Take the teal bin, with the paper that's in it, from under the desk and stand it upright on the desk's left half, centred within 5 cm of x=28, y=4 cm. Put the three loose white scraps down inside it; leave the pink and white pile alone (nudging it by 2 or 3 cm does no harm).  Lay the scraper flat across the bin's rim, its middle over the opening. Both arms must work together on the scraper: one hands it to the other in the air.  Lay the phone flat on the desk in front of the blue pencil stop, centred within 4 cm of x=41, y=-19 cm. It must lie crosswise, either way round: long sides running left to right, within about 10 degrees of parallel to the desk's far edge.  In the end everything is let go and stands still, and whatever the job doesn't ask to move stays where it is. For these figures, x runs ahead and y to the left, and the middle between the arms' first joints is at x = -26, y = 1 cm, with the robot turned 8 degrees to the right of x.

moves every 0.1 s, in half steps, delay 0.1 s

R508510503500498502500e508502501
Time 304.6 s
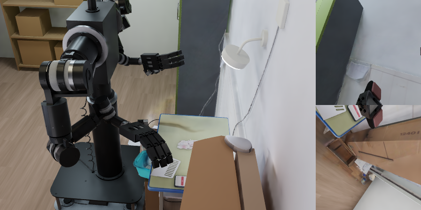C535 R496775542593537492490503401117e392767548 L522773775578561489439579506122e421740847

R534538514499494512500e528506503
R565572527496490523500e557510510
R590596534497486528500e582512511
R602610535498484532500e598508511
R608614532498486534500e608504514
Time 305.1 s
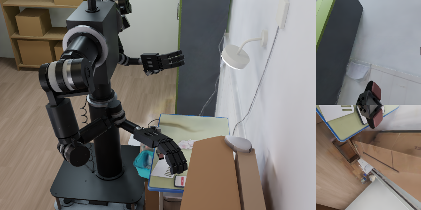C535 R512793549584555500500500400117e404769550 L522773775578561489439579506122e421740847

R606610529500486536500e612496516
R599594525504488534500e608488514
R587578519505490530500e600484513
R570558514505492524500e586482511
R551538508504496518500e565482509
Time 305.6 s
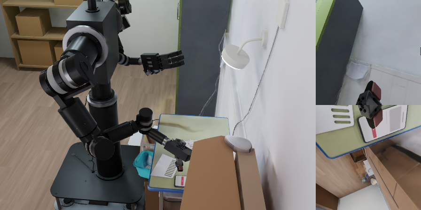C535 R539822556559580511512505401117e432767553 L522773775578561489439579506122e421740847

R531520505503498510500e539488506
R512506503e514496502
hold
hold
hold
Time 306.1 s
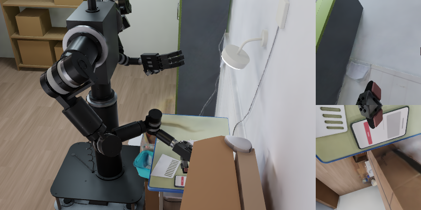C535 R543825557556582513513507401117e439765555 L522773775578561489439579506122e421740847

hold
R498512500500500500477
R498524502500500500477
R498520502
R498510502
R500508502
R501504512
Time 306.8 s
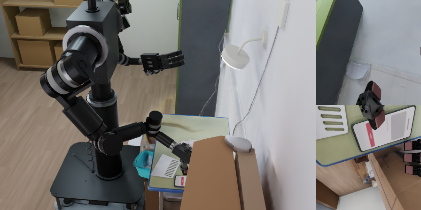C535 R543829558556582513513507401094e439765557 L522773775578561489439579506122e421740847

R500500520
R499500524
R499500526
R501500528
R501498528
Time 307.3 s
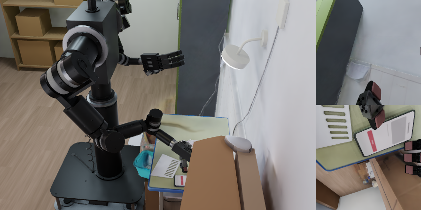C535 R542830564556582513513507401094e441764561 L522773775578561489439579506122e421740847

R500498522
R500500520
R498500522
R498498522
R500500520
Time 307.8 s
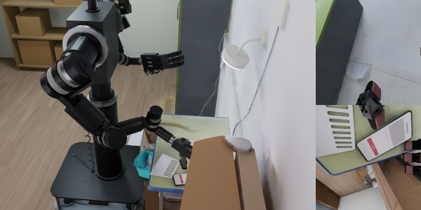C535 R542829570556582513513507401095e442763566 L522773775578561489439579506122e421740847

R502500516
R500498514
R500498514
R496498504496500498507
R494496497492502499507
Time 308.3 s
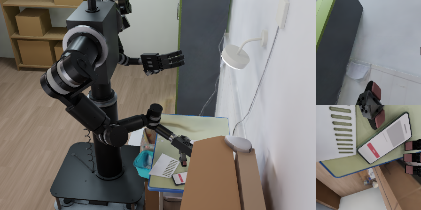C535 R542829574556582512513505401100e443763569 L522773775578561489439579506122e421740847

R494496497490502499500
R496494496492502499500
R494496497494502499500
R496496498494502499500
R496496498494500501500
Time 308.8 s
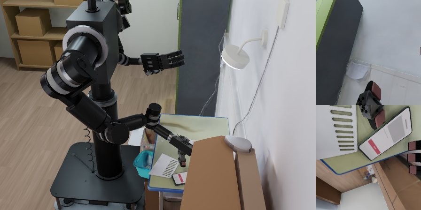C535 R540828573557582504510498401101e443762572 L522773775578561489439579506122e421740847

R498496498494500501508
R498498498496502498508
R498498498496502498500
R496498496
R496496498496500500500
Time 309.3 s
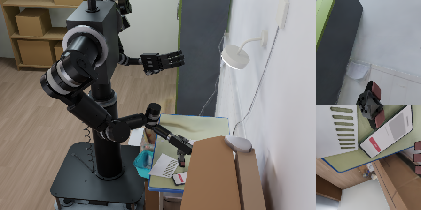C535 R539827572557582500509494401108e443762574 L522773775578561489439579506122e421740847

R498496498494500499500
R498498498
R496498498496502500500
R496498496494502501500
R498496498
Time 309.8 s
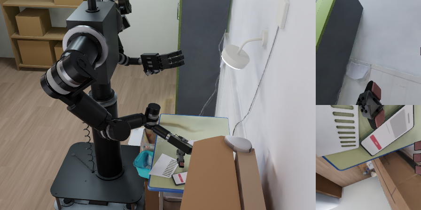C535 R538827571557582496508489401108e443761575 L522773775578561489439579506122e421740847

R498498498496500498500
R498498498
R498496500498500500500
R500498498
hold
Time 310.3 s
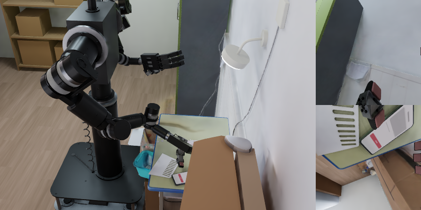C535 R537826571558581494508487401108e443761576 L522773775578561489439579506122e421740847

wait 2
R500502500498502500486
R500504500498502500486
R502504502
R500506498
R500504498
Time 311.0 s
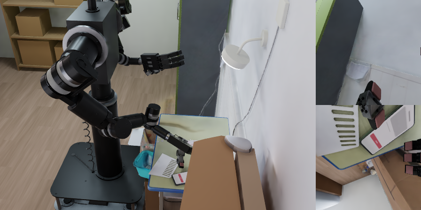C535 R538827571558581493508486401094e444760578 L522773775578561489439579506122e421740847

R500504500
R500506500
R500506498500502500500
R500504498
R500504500
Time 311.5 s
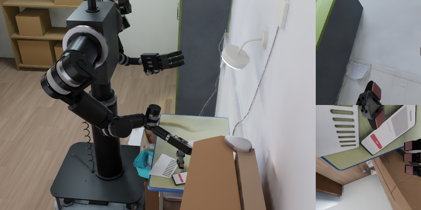C535 R538828571558581493507486401094e445760578 L522773775578561489439579506122e421740847

R500506500
R500506500500502500500
R498506500
R498504500
R500506498500502500500
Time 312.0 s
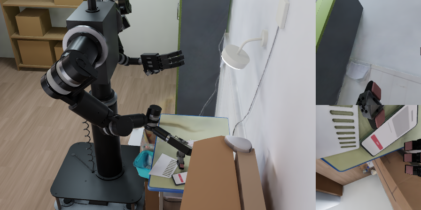C535 R538829571558581492506486401094e446759580 L522773775578561489439579506122e421740847

R500506498e504492520
R500504500
R498506500498502500500
R500504498
R500504500500502500500
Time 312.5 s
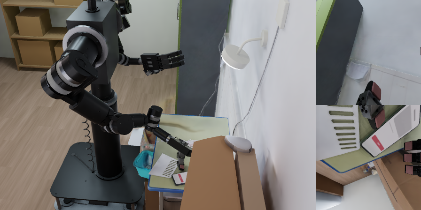C535 R538831570558581491505486401094e446758583 L522773775578561489439579506122e421740847

R500506500
R500504500
R498504498
R498506500
R500506500
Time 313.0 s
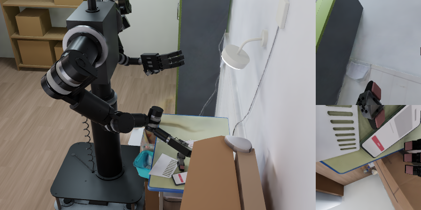C535 R538832570558581491504486401094e447757584 L522773775578561489439579506122e421740847

R500504500
R498504500
hold
R500504498
R500506498
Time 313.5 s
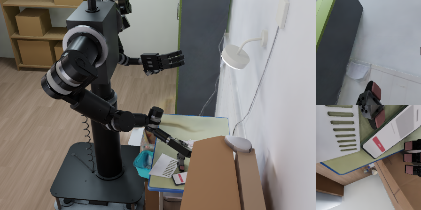C535 R538833570558581491505486401094e448756585 L522773775578561489439579506122e421740847

R500500500
R500500500
hold
hold
R500500498500500500477
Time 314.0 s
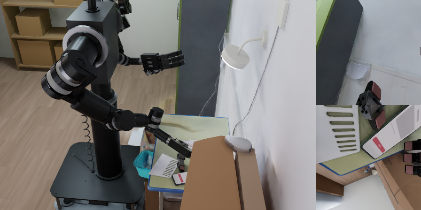C535 R538833570558581491505486401094e448756586 L522773775578561489439579506122e421740847

R500500498500500500477
R500502498500500500486
R500500496500500500483
hold
R500502496
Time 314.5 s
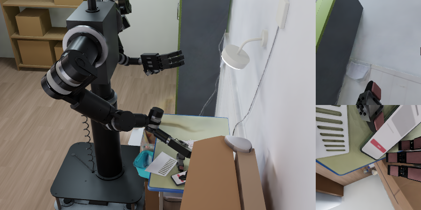C535 R538833570558581491505486401055e448757585 L522773775578561489439579506122e421740847

R502500496
hold
R500492500
R500484500
R500470500
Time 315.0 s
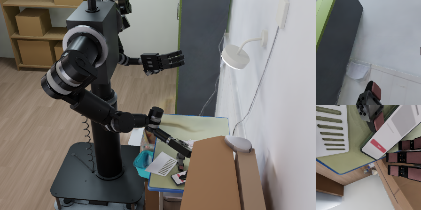C535 R538832570557581491505486401055e446758583 L522773775578561489439579506122e421740847

R500458500
R500456498
R500454498
R502476498
R502496498
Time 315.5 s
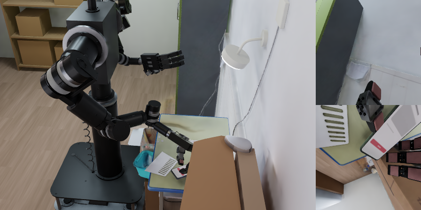C535 R538821570558581491505486401055e443761577 L522773775578561489439579506122e421740847

hold
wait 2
R508496501500498498500e500500500
R533486506499492490500e504498502
R564474515498482482500e508496501
R590462528498474478500e512494503
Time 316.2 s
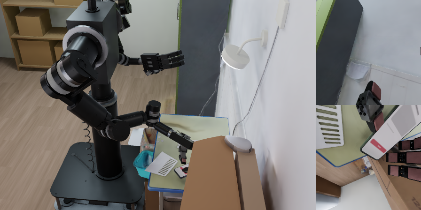C535 R546818572564576496511485402055e444760577 L522773775578561489439579506122e421740847

R603454541497466476500e517492504
R609452558497458476500e517492504
R605456575496454480500e521490508
R596464588494450487500e523488508
R581482598495448494500e523488506
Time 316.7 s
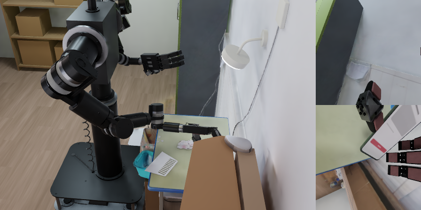C535 R573807588575563522543479412055e448758578 L522773775578561489439579506122e421740847

R559502598492448503500e521488506
R538520592491450511500e519488506
R518540576490456519500e519488506
R505554560488464523500e521486508
R492558541489472525500e519486506
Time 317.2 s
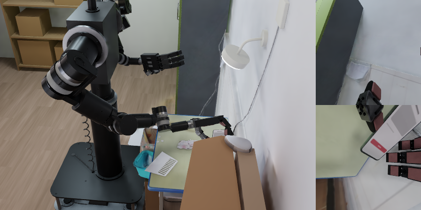C535 R584815615547573550583484446055e454755580 L522773775578561489439579506122e421740847

R487554524489478525500e515490504
R483550510490484523500e513492505
R484536504492490517500e508494503
R492520499493494509500e504496502
R498504500e502498500
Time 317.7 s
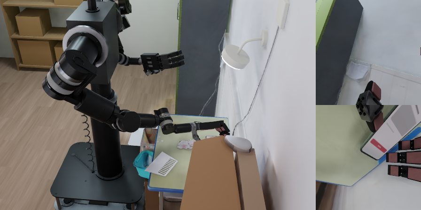C535 R580827619525584549591497460055e457752581 L522773775578561489439579506122e421740847

hold
hold
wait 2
R500512498500504500500
R500524496500508500500
R498520500500506500500
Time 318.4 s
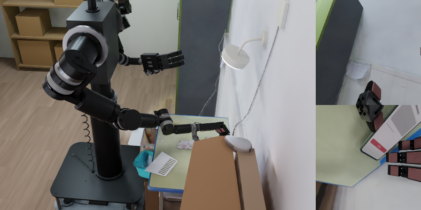C535 R580829618526584548590496457055e458751583 L522773775578561489439579506122e421740847

R500512502
R500510502
hold
hold
R500500500500500500529
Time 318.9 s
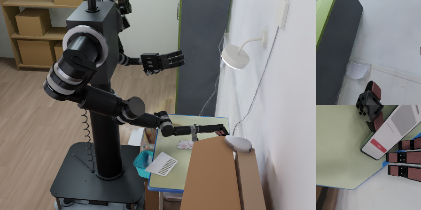C535 R580832618527584547590496456055e460749587 L522773775578561489439579506122e421740847

R498498500500500500529
R498496502500500500506e494512479
R498498498e493516473
R498488498
R498478498
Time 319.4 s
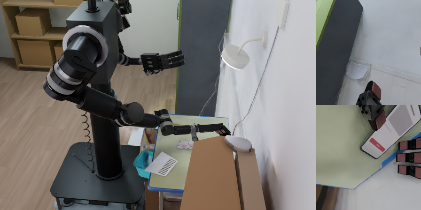C535 R579830619526584547590496457081e458751585 L522773775578561489439579506122e421740847

R496468496
R493458495
R489448493502504500466
R485442494502504500466
R491468491
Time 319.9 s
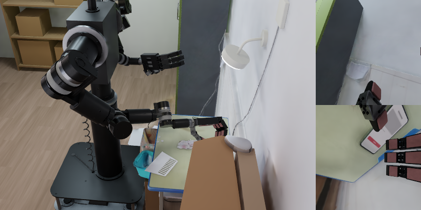C535 R576817621526584547590496457048e449754586 L522773775578561489439579506122e421740847

R498496486
R502500486
R504500485
R504500485
R502500486
R501500490
